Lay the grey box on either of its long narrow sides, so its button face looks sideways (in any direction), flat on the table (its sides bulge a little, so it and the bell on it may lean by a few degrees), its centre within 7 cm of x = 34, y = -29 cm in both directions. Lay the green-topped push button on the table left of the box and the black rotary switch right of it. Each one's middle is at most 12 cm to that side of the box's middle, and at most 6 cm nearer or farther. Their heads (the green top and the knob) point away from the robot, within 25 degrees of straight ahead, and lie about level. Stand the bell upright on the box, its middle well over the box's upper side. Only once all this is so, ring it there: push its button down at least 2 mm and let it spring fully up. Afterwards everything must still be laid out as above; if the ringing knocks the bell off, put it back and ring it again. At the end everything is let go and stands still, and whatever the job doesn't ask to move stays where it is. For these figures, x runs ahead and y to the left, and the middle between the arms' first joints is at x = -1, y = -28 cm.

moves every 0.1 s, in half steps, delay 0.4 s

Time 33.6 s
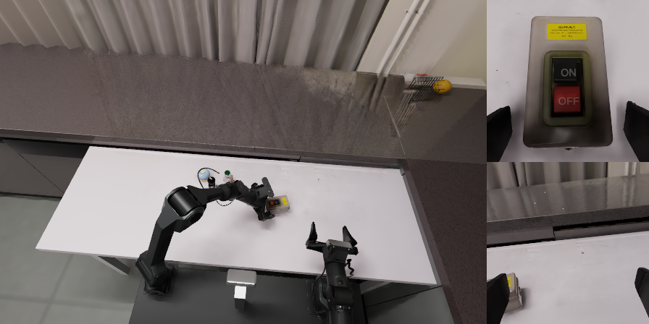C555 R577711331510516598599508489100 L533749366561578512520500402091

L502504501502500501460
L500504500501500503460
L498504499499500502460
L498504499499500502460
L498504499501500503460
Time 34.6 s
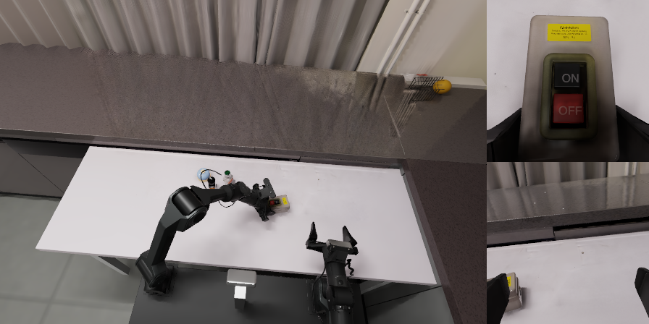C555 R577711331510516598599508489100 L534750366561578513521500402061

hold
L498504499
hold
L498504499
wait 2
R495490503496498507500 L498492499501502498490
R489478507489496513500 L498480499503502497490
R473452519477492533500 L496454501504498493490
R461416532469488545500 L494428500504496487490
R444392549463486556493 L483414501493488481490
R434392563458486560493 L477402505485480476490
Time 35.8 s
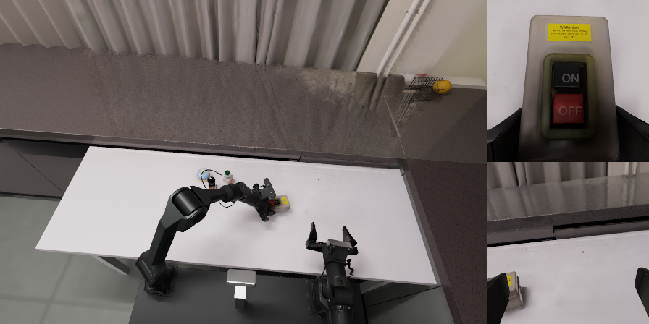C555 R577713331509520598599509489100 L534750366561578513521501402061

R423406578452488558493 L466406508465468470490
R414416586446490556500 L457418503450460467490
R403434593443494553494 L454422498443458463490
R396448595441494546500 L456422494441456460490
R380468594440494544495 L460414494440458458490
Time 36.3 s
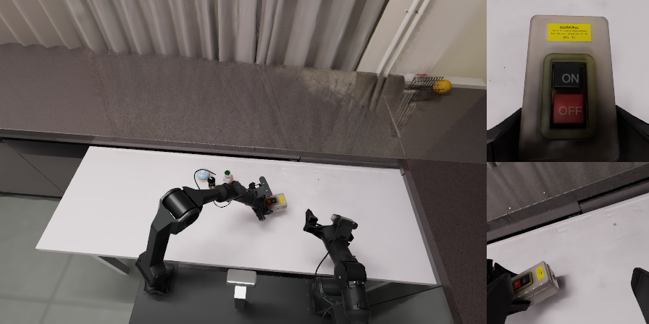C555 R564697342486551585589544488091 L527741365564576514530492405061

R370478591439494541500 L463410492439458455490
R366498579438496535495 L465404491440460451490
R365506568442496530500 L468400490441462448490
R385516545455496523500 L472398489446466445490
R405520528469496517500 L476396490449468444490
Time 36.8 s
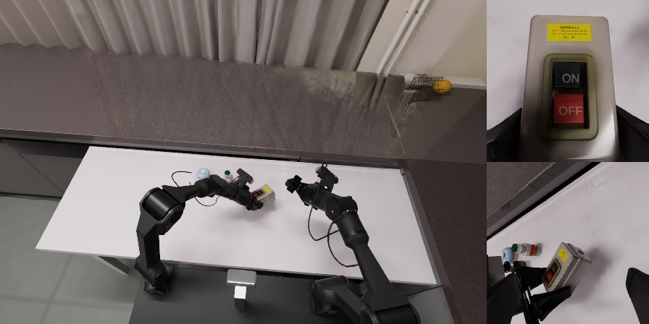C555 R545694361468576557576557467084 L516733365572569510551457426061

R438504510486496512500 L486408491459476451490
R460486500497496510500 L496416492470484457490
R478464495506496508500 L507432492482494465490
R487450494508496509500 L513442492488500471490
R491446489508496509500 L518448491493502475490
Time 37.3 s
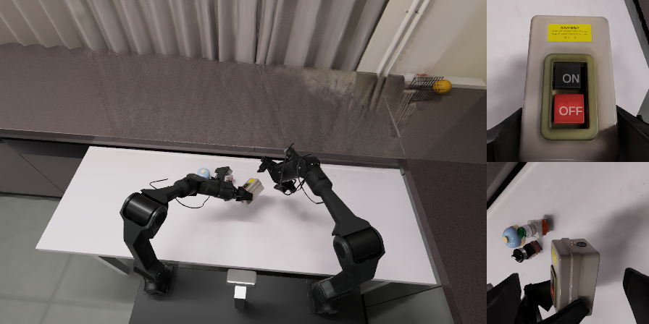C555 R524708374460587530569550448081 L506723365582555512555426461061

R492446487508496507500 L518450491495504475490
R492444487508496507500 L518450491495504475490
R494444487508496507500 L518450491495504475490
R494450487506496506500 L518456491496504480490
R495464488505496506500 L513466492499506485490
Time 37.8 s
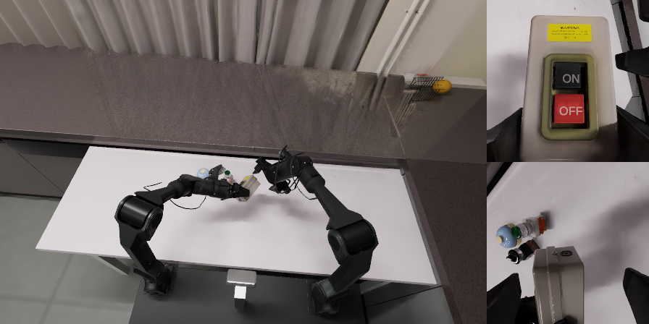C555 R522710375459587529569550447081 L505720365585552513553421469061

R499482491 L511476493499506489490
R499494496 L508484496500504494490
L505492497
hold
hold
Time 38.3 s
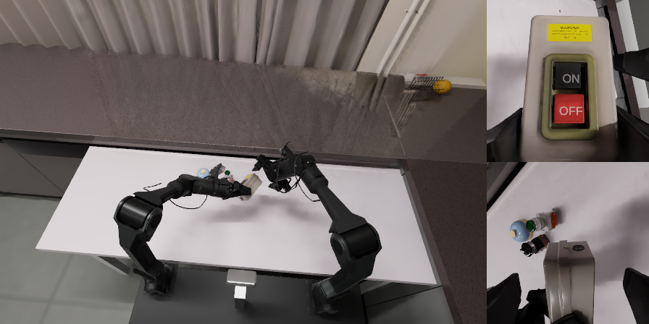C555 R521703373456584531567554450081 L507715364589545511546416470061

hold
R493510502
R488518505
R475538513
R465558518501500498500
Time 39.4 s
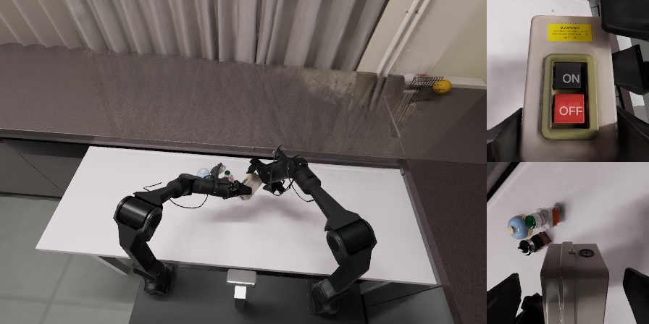C555 R515711375456584531569554452081 L508714364589544511545416469061

R499510502500502500460
R499510502500502500460
R499510502500500500460
R499508502500500500460
R499508502500500500460
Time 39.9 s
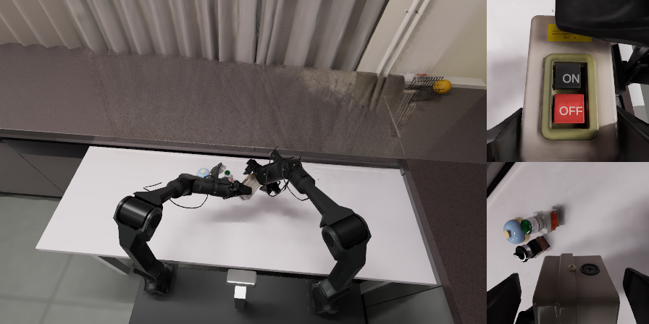C555 R514714377456584531569554451067 L508714364589544511545416469061

R499508502500500500460
R499508502
R500506500
R503506499
R503506499
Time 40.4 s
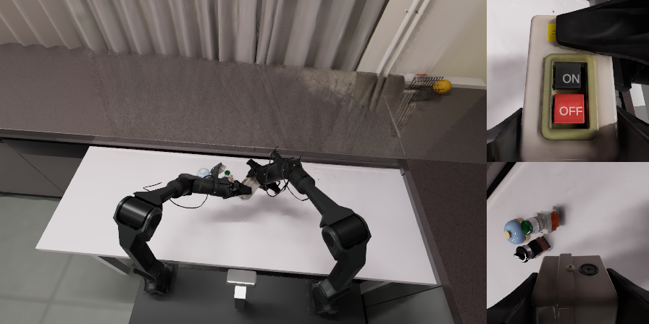C555 R513714377455584532568555452050 L507715364589544511545416469061

R503506499
R501504498
hold
hold
hold
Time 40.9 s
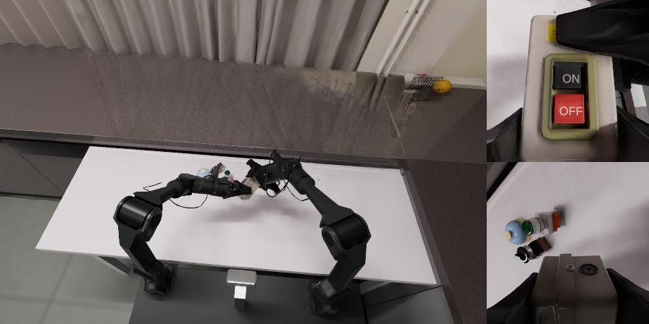C555 R513714377455584532568555452050 L507715364589544511545416469061

hold
L501498498501500498527
L501498498501500498527
L500498500501500498522
R501490503 L497508503
R501486503 L497508503
R499486502 L497508503
R499488502 L497508503
R499488502 L497508503
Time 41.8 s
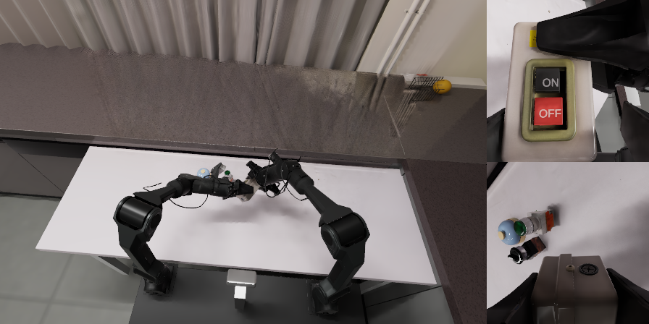C555 R513717377456585530569553451050 L508713364590542510543415470086

R499488502 L497506503
R499490502 L485500501
R499490502 L473496500
R499492502 L451486482499502508500
R499492502 L434482464499506516500
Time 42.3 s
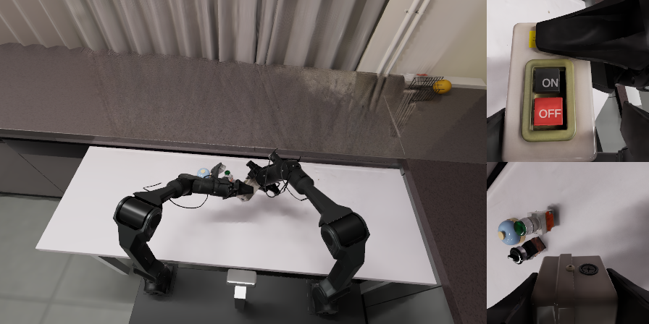C555 R514717377456585530569553451050 L508713364590542511543415469086

R497494501 L425494434506510535500
R497494501 L420510416509510551500
R496506501500494494490 L412530421517504564500
R494516500498490487490 L401546441526494571500
R493542496494474473490 L392550478534482570500
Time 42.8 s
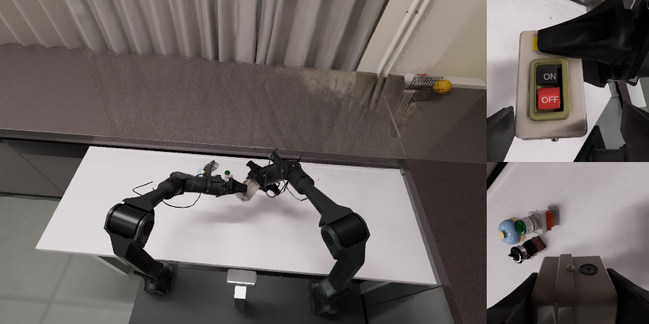C555 R514716376456585530569553451050 L499707361588546513547420464086

R492568491488462458490 L384548507541472568500
R497588489483454446490 L387538539548468559500
R504596489484448438490 L390526562553466552500
R514592490484452438490 L409512576555470545500
R522586490483456440490 L424500581557476537500
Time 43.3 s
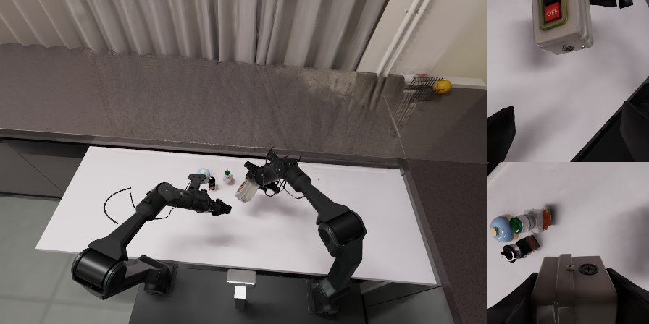C555 R512722376465591522583541461050 L479709344560576524574457449086

R524578491484470453490 L450492577550484527500
R525572489484480464490 L471486571545490518500
R523562488485488474490 L491484560535496509500
R523554486485494481490 L502484553528500505500
R521542486486496483490 L510484547525502502500
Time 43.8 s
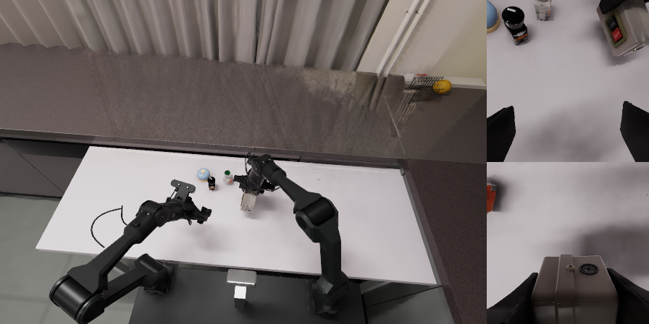C555 R512738376492599507598509485050 L463713348535581548588490453086

R521534486488498486490 L511484545523502501500
R521524486490498486490 L511484545523502501500
R521518486492498487490 L511484545523502501500
R522518484491498489490 L511484543521502500500
R523518482491498489490 L512484535519502500500
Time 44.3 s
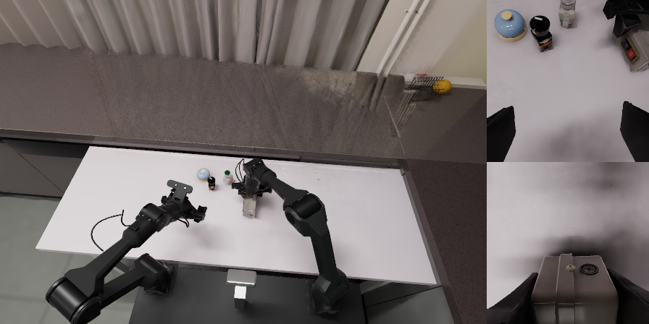C555 R513748376499600501599501489050 L461713349530579553589495455086

R523518482491498489525 L512484527516502497500
R523516482491498489525 L510486520512502495500
R523518482491498489521 L508488513508502496500
R520514483493498489500 L504492508
R517510486494498492500 L501494504
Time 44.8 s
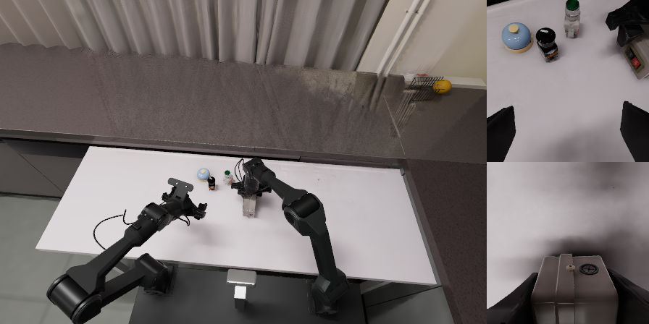C555 R513748376500600501599501489061 L461711354530575559589500455086

R511506491495498494500 L501496503
R506502494 L502496501
R503490497502500501500
R500478500504500501500
R500454500509500505500
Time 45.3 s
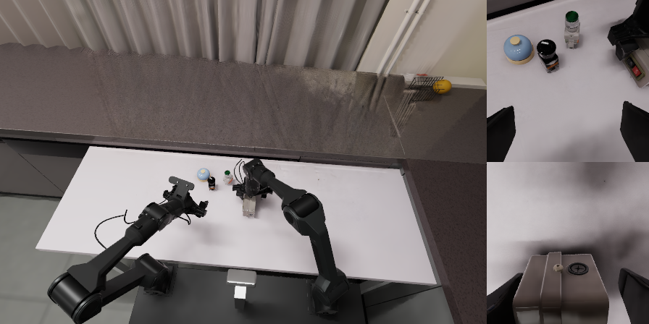C555 R515750375504600498599496490073 L462711355530574560589501454086

R497430503514500509500
R497428501514500509500
R497438503512500508500
R497462501509500505500
R497480501505500504500
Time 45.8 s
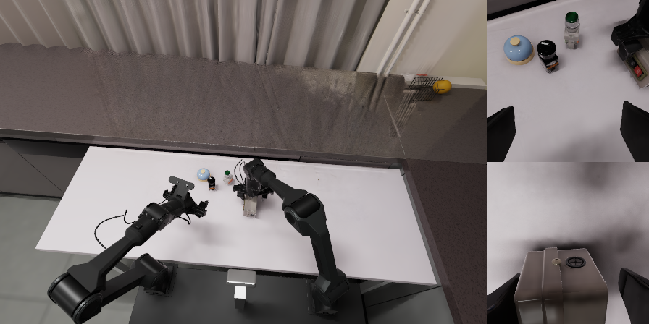C555 R516746374503600500599497490073 L462711355531574560589501454086

R497490501
R495492503
R494490505
R494488506
R494490505
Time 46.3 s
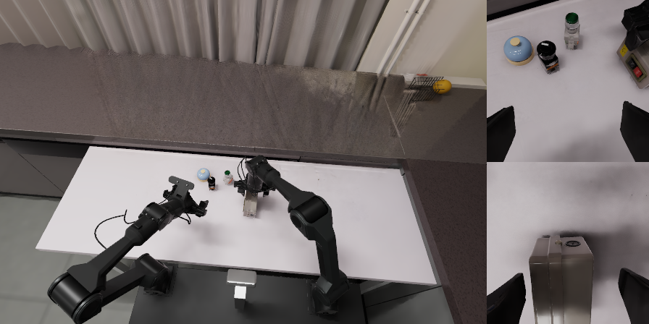C555 R516739374501600504600500490073 L462710355531574560589501454086

R494494505
R497496503
R497498503
R497498503
hold
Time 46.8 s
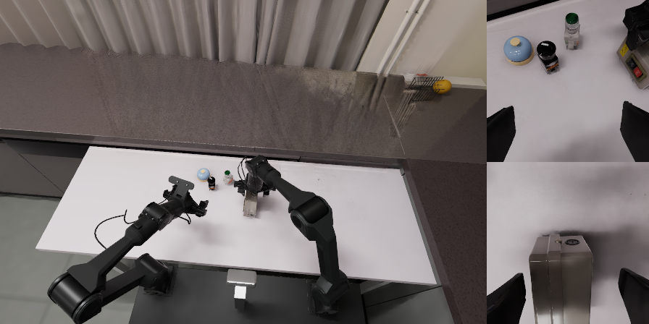C555 R516738374500600505600500490073 L462710355531574560589501454086

hold
R496492507509502499500 L485500501500494500500
R494484511514504496500 L470500503500488500500
R483472526535506488494 L434502502500474500500
R473464538552506481494 L404504497499462502500
R442462549571504481490 L384506488499454502500
R418466554581500484493 L378508480497452503500
R383482545582490493490 L402510479499460504500
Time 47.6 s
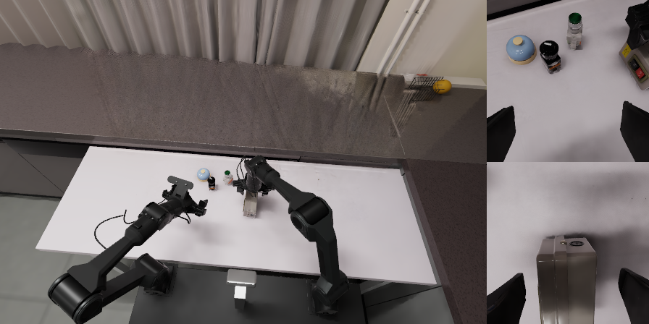C555 R514736375502599512599499490071 L459710356528573562591500459086

R361498535578480498493 L426510481498470506500
R353520514566472502491 L456510486498484506500
R352530497558468504494 L473508491498492506500
R385524493541472503495 L485510493
R418516493531478501500 L489510494
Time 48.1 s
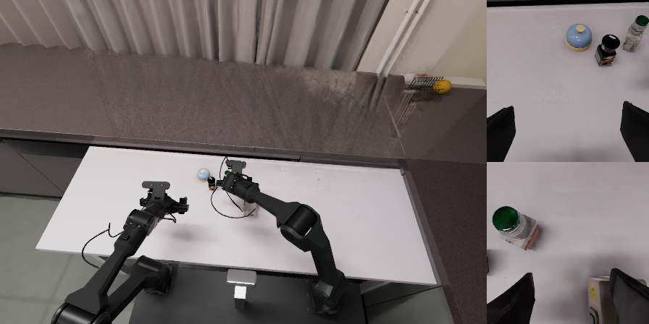C555 R491732383506578562600497493054 L440710354509573568599498488086

R459496504521488500500 L489510494
R487482515515496500500 L489510494
R499478516511500497500 L491508495
R503480516511500497500 L492504498
R505480516509500497500 L496502499
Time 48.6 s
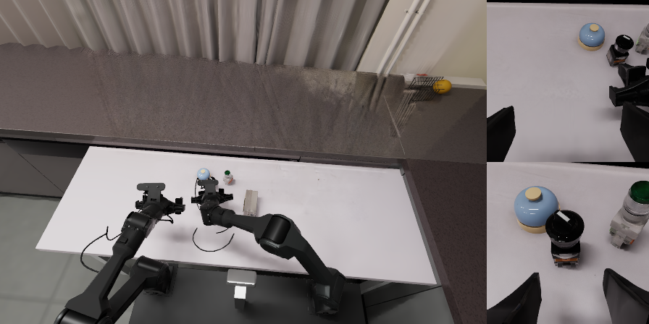C555 R472740378492565575600501510048 L438710353508573568600498491086

R507482517509500497500
R506486513508500496500
R507488511505502497500
R506492506
R505494504
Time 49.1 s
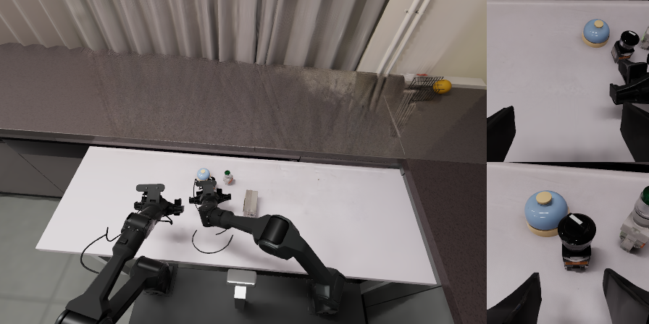C555 R471739379491563577599501511048 L437711353506574567600500491086

R503498503
hold
hold
hold
hold
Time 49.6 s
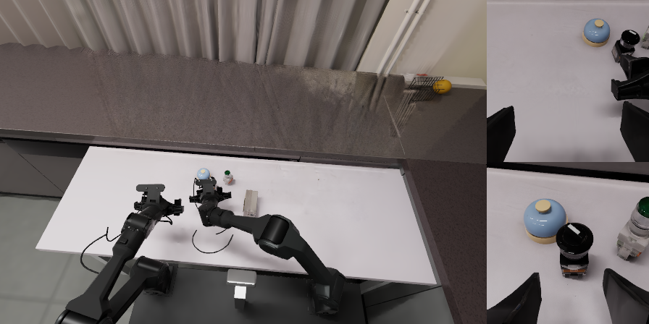C555 R471738381492562578599500510048 L437711353506574567600501491086

R499508508
R499514516501498498500
R499530537
R496544553501496498500
R491548556500494500500
R489546549500494500500
R488530532500494500500
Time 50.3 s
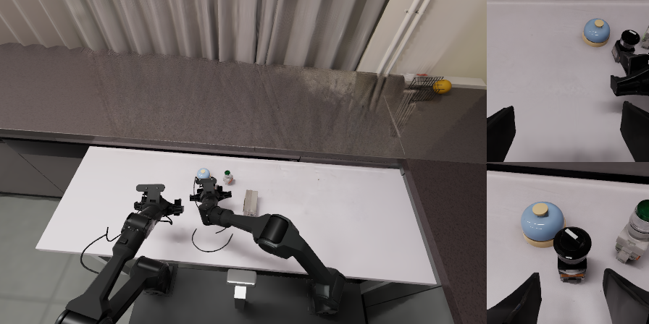C555 R472739383493561579600500509048 L437711353506574567600501491086

R488516519500494500500
R487504508499494502500
R489496503501494503500
R489494501501496503460
R490496499499496502460
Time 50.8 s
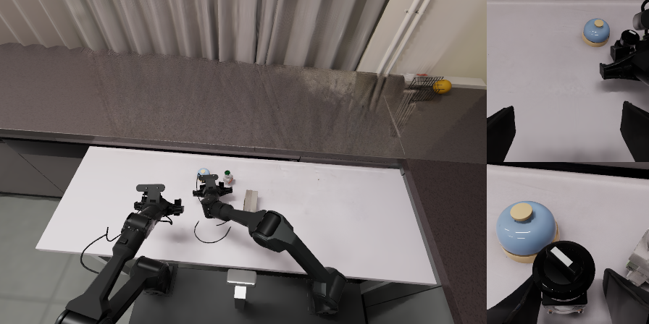C555 R472749393494562578600498509048 L437711353506574567600501491086

R490496497499496504466
R492498498499496502473
R492498498499496502473
R494498498499498502473
R497488497
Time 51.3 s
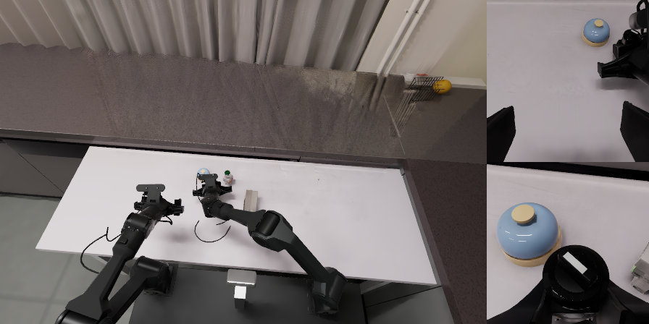C555 R471748393493561579599498510027 L437711353506574567600501491086

R497476497501498504490
R499454497504500508490
R501432498505500510490
R500430500507502511490
R502438501506502508490
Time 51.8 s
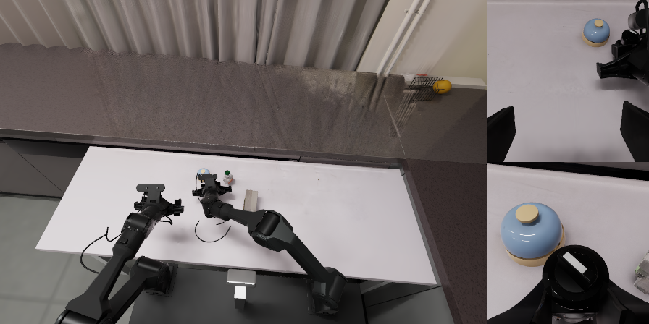C555 R471748393491562578599499512027 L437711353506574567600501491086

R503462499505502506490
R504480499
R504488499
R502488501
R502488501
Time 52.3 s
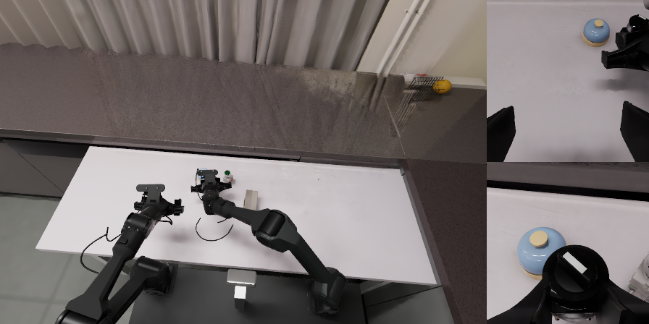C555 R470739393488559580599504512027 L437711353506574567600501491086

R502488501
R502488501
R502490501
R502494501
hold
hold
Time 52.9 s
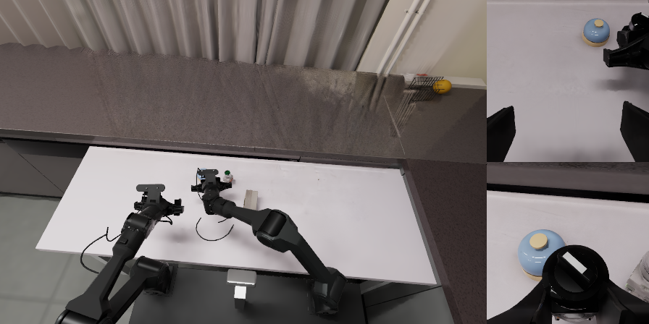C555 R470738393488558580599504512027 L437711353506574567600501491086

hold
hold
hold
R512488495498500499490
R526476491496502499490
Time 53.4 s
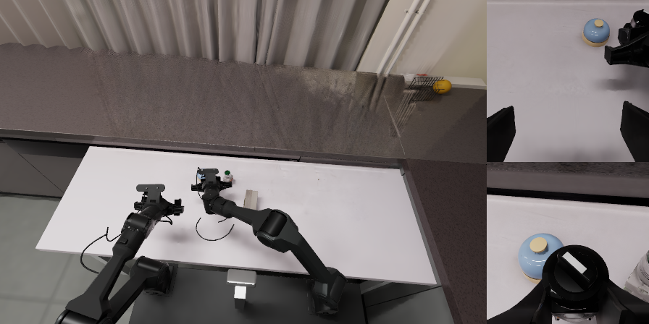C555 R471737393488558581599504511027 L437711353506574567600501491086

R560448482492506498490
R590428474489508496490
R617414464486512498490
R632412460484514499490
R635420451481512500490
R633432444479510502490
R631446433476508503490
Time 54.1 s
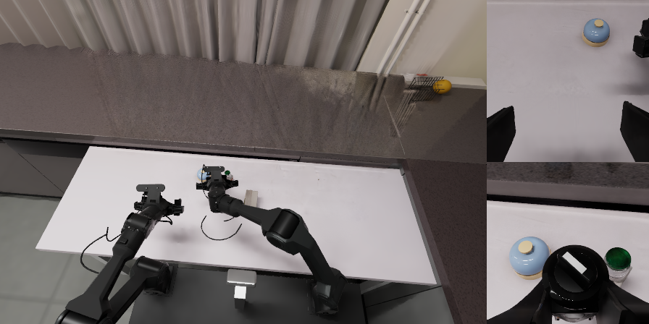C555 R485722388492562578600504507027 L437711353506574567600501491086

R628458427473508504490
R625482418467506506490
R618504412460504508490
R598552411444500505490
R575590415431496505490
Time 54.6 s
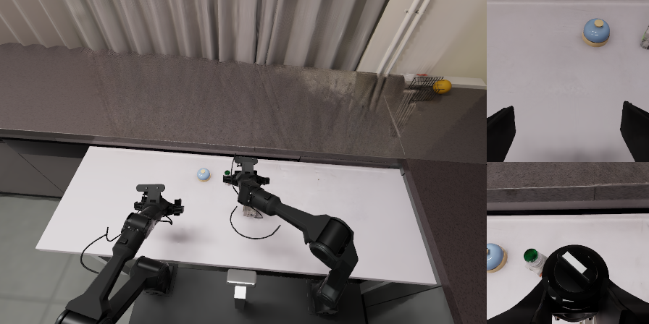C555 R512703376498569572600507496027 L437711353506574567600501491086

R535634436418492505490
R505662451412490507490
R473678479410490511490
R458690495410492513490
R453674504422496513490
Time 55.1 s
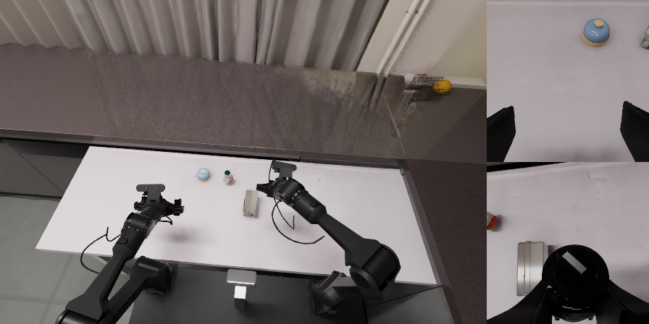C555 R537707356498592539599508488027 L437711353506574567600501491086

R455654504437500513490
R465624499451504508490
R473606493461506504490
R480586491469506505490
R482576490475506505490
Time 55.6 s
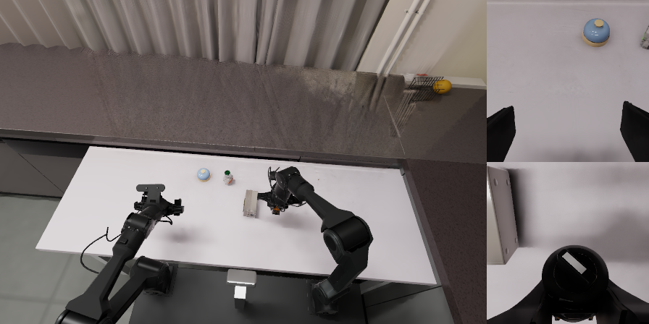C555 R535734356495600495599504490027 L437711353506574567600501491086

R483564493479506506490
R482558498483506507490
R482550498487508508507
R482544496489508509500
R482538492489508509500
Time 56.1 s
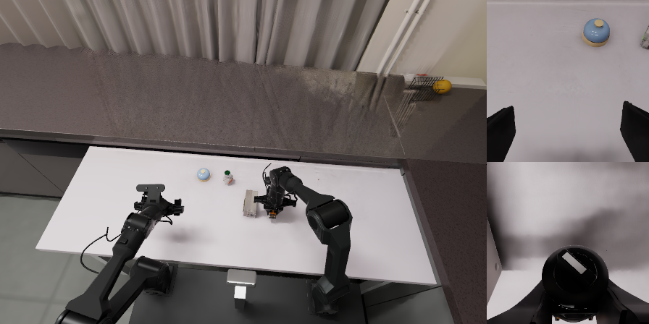C555 R534747357498598482599500490027 L437711353506574567600501491086

R483534488487508508500
R481532486487508508521
R481532486487508508520
R481532486487508508512
R481532486487508508500
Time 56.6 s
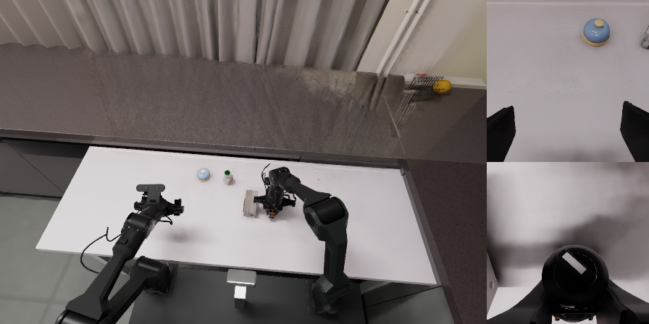C555 R534749358498598482599500490031 L437711353506574567600501491086

R485526487489506507500
R488516490492504504500
R494498494499502504500
R497486495501502503500
R497468495507500504500
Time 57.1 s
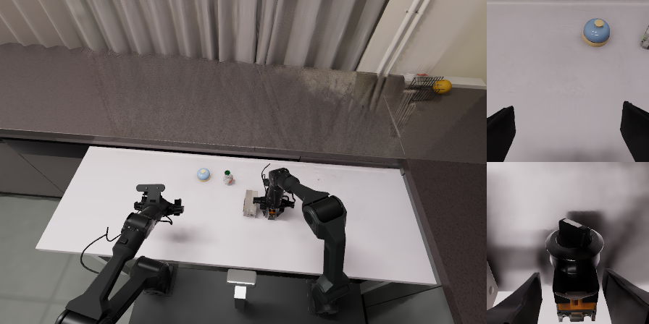C555 R533752357495597478599502487047 L437711353506574567600501491086

R499450497513500506500
R499448497513500506500
R499454497511500506500
R499472497508500502500
R501486496
